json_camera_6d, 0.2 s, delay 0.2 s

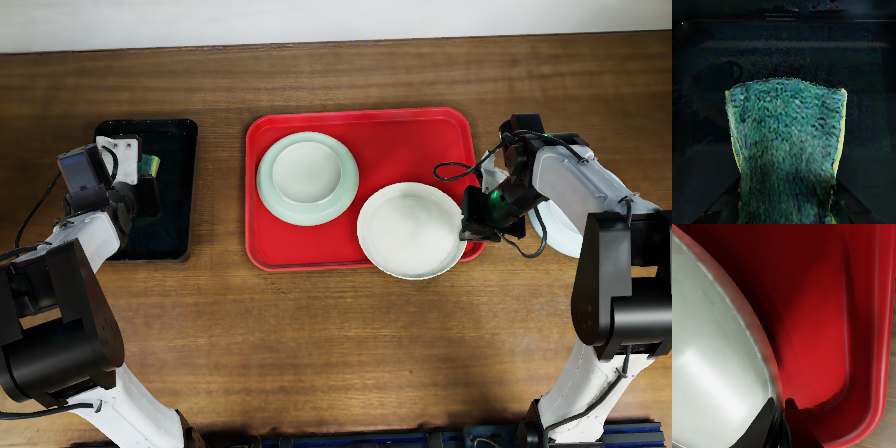R 216 17 923, -33 43 84, 94 25 24, 4. L -338 -69 956, -4 -33 94, 100 -4 3, 36. Camera 901, -1 -36 -93
{"right": {"position": [0.216, 0.017, 0.923], "rotation": [0.106, -0.866, 0.488, 0.938, 0.250, 0.240], "gripper": 0.004}, "left": {"position": [-0.338, -0.069, 0.956], "rotation": [-0.030, -0.944, -0.330, 0.999, -0.040, 0.026], "gripper": 0.036}}

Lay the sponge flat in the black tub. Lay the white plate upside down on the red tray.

{"right": {"position": [0.218, 0.016, 0.923], "rotation": [0.111, -0.868, 0.483, 0.938, 0.252, 0.236], "gripper": 0.000}, "left": {"position": [-0.335, -0.052, 0.965], "rotation": [-0.046, -0.953, -0.300, 0.999, -0.049, 0.004], "gripper": 0.025}}
